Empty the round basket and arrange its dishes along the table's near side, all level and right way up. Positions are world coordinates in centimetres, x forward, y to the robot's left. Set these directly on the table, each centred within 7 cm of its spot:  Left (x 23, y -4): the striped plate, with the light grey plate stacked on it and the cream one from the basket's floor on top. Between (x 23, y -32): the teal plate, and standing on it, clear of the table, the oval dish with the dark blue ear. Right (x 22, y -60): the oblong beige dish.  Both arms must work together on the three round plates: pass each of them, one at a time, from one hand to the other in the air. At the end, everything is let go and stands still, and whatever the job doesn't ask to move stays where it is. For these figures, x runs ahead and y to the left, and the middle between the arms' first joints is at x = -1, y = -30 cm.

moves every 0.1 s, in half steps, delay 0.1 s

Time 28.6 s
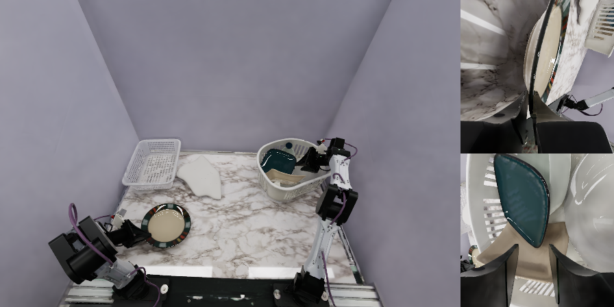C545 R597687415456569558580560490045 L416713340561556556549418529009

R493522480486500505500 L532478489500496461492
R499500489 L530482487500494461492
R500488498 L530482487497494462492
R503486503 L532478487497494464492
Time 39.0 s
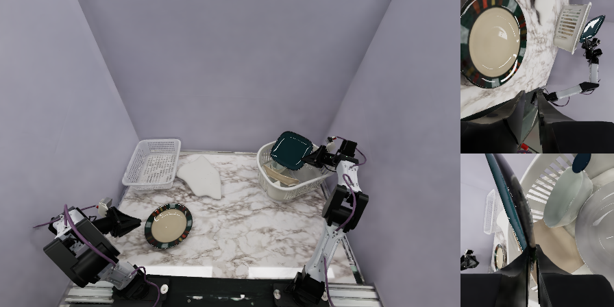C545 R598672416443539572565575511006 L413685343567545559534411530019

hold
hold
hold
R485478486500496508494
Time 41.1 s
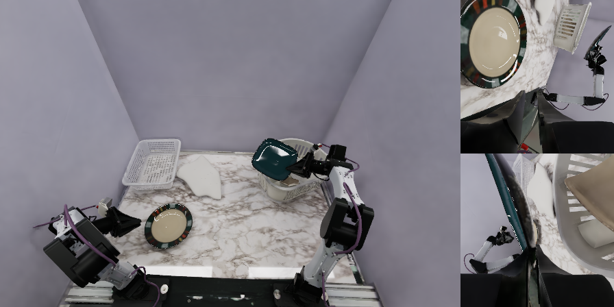C545 R568660388426538555548588503006 L413685343567545559534411530019

R433512431485494500494
R435520430484496498494
R431532423483496496494
R441526438486496497494
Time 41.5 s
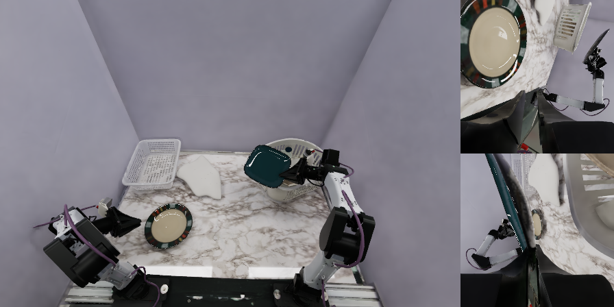C545 R559661378424541550547588499006 L413685343567545559534411530019

R441526440489496495494
R443532440489498495494
R437542430487498493494
R447536441489498495494
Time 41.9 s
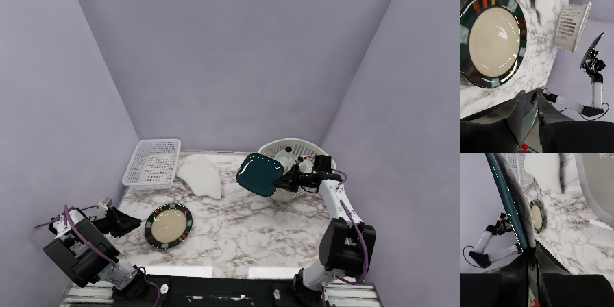C545 R550664370424546546549587495006 L413685343567545559533411530019

R448534446491498494494
R449540448491500494494
R443554440490500491494
R453546449491498494494
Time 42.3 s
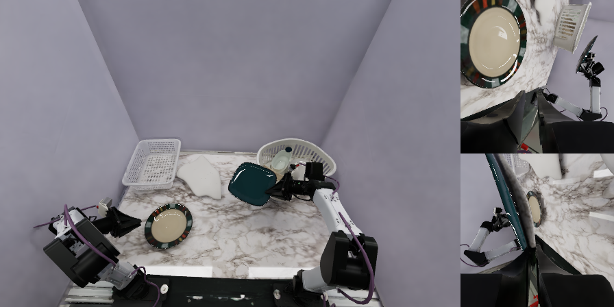C545 R542668361424550541551586491006 L413685343567545559533411530019

R454546453493500494494
R457550458495502495494
R449564450494502492494
R457552456495500495494
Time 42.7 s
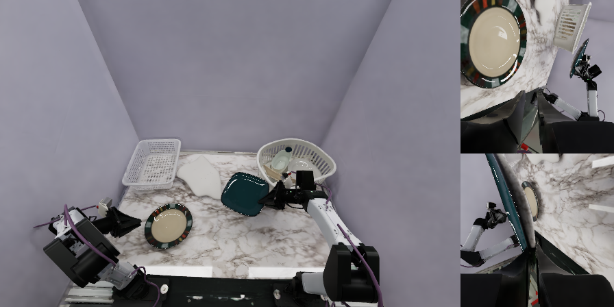C545 R534674353424554537553584487006 L413685343567545559533411530019

R460554463497500495494
R463558468499502496494
R456570462499502496494
R463560466
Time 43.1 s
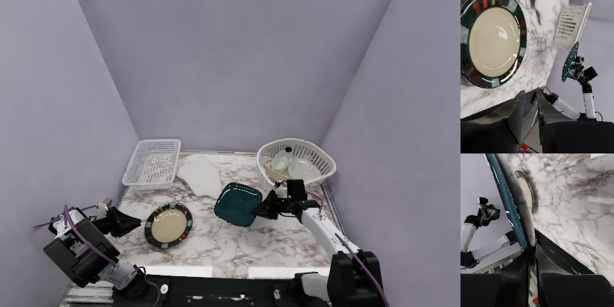C545 R527682346424557532554582483006 L413685343567545559533411530019

R467560475501504496494
R469562482504504499494
R466574479506504500494
R472564481
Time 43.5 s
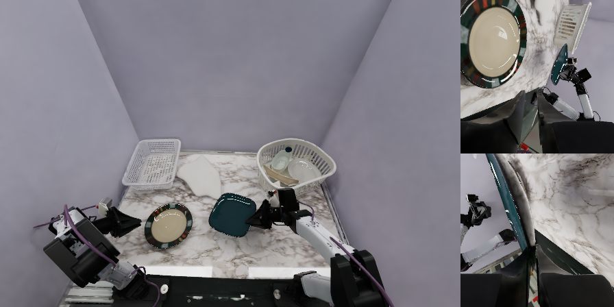C545 R522691340424559528555581480006 L413685343567545559533411530019

R476570490505502503494
R478576498507504506494
R478590498506502508494
R481576493507502506494
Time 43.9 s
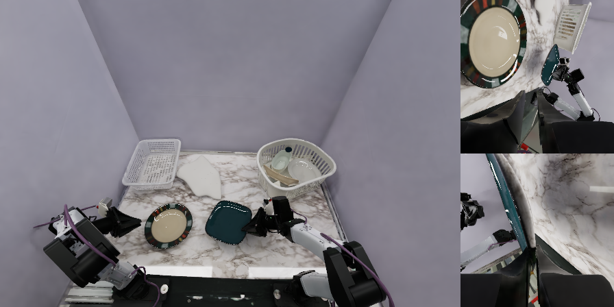C545 R518702336423558526554581478006 L413685343567545559533411530019

R484560500513502507494
R485544509518502509494
R489542512518500509494
R491536502515500506494
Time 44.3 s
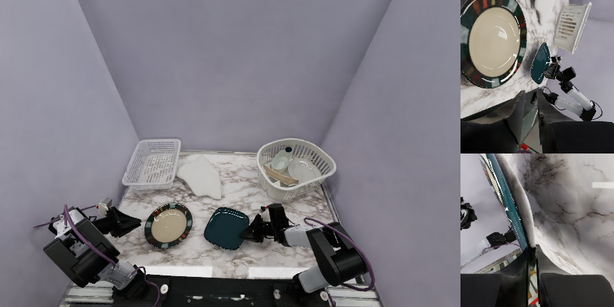C545 R516713335422557525552582475006 L413685343567545559533411530019

R495528497514498503494
R495520495516498504494
R495520495514498503494
R497520489510498502494
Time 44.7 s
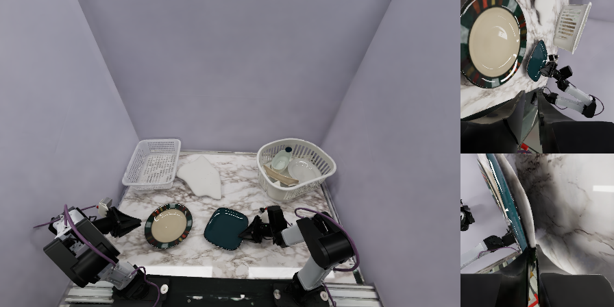C545 R516717337421556527551583477006 L413685343567545559533411530019

R498520485508498502494
R498518485508498502494
R498520485508498502494
R498522483506498501494
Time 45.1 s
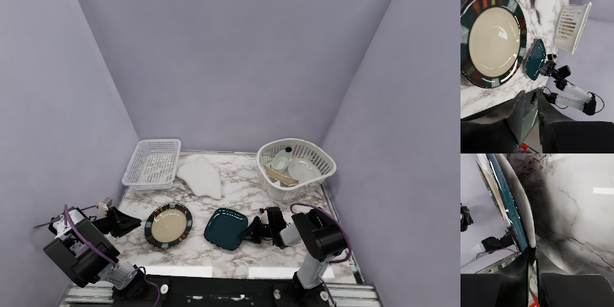C545 R515720337421555528550584478006 L413685343567545559533411530019

R498516483506498501494
R499514479
R502512478
R502512478
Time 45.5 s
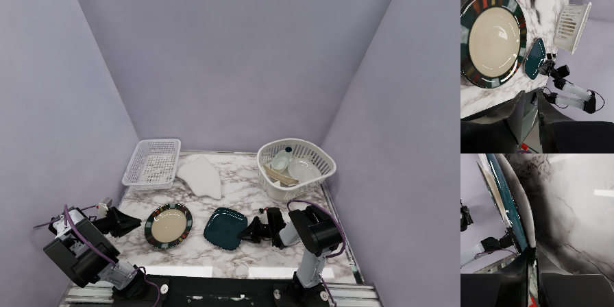C545 R515721338421553529549585479006 L413685343567545559533411530019

R502512478
R502512478
R501510480
R501510486
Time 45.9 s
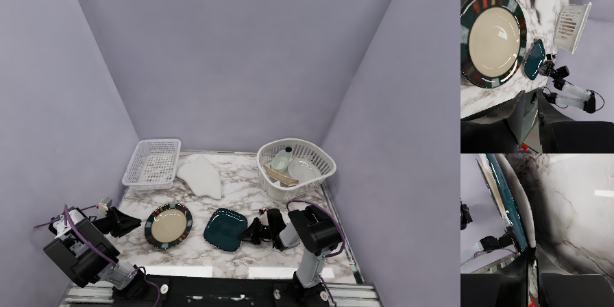C545 R515721337420553529549585481006 L413685343567545559533411530019

R502508492
R502508499
R502508499
R502506499
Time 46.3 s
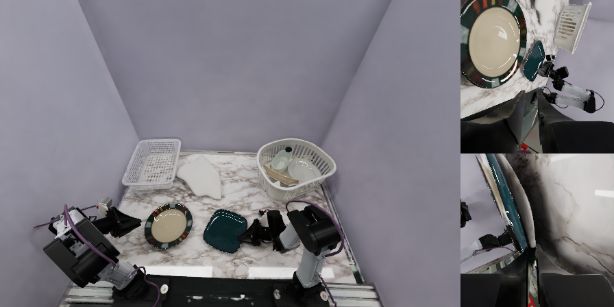C545 R515722335420552529549585481006 L413685343567545559533411530019

R502506499
R502506499
R502506499
R502506499
R502506499
R502506499
R502506499
R502506499497500497514
R502506499497500497510
R502506499499500498509
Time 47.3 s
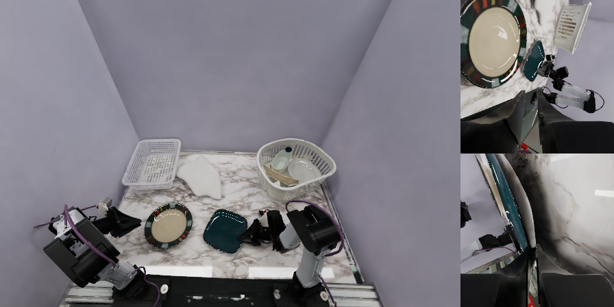C545 R515722335420552529549585481011 L413685343567545559533411530019

R504504501
R504504501
R504504501
R516492496
R529482491
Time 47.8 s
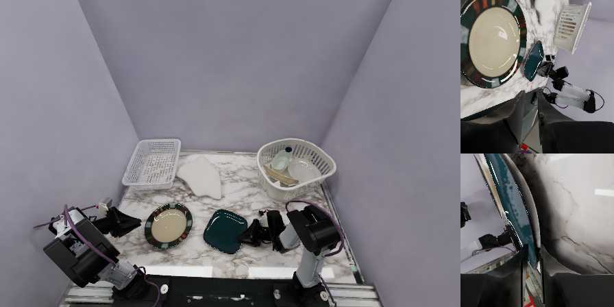C545 R515722335420552528549585481016 L413685343567545559533411530019

R554464483
R572448477500500500500
R572416483509494496500
R563394489514486493500
